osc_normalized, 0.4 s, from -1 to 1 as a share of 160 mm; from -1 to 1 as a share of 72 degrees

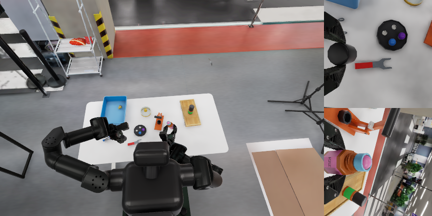R 477 -147 109, 94 -22 -25, -13 -93 35, 44. L 387 232 117, 16 -24 -96, -97 -22 -11, 42. Camera -188 -29 1405, 54 -4 -84, -6 -100 1

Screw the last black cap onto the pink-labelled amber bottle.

[-0.166, 0.265, 0.019, -0.152, -0.047, 0.175, 1.00, 0.057, -0.341, 0.102, -0.145, 0.042, 0.290, 1.00]
